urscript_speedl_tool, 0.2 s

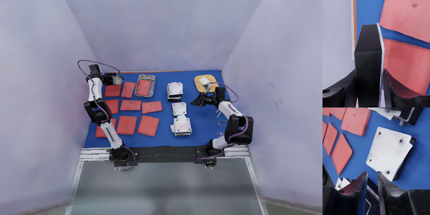R 230 816 479, -82 40 42, 56 72 40, 15. L -378 779 672, 42 67 61, 7 65 -76, 32. Camera 955, 0 88 47, 100 0 0

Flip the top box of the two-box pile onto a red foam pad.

speedl(in_tool([-0.021, 0.072, 0.018, -0.19, -0.03, 0.37]), a=5) # right
rq_move(226) # right
speedl(in_tool([-0.121, -0.027, 0.048, 0.19, -0.18, 0.16]), a=5) # left
rq_move(207) # left
